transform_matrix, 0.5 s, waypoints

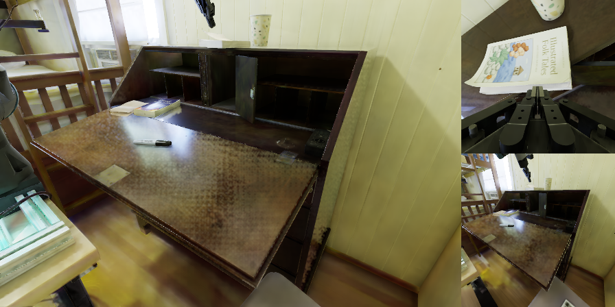R 681 -98 339, 58 8 -81, -35 -87 -34, 2. Camera -10 -704 296, 70 53 -47, 60 -80 -1
matrix: 0.732 -0.355 0.582 0.681 -0.487 -0.869 0.083 -0.098 0.476 -0.344 -0.809 0.339; gripper: 0.002

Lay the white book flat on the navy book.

matrix: 0.598 -0.328 0.731 0.638 -0.696 -0.665 0.270 -0.173 0.398 -0.671 -0.626 0.321; gripper: 0.000
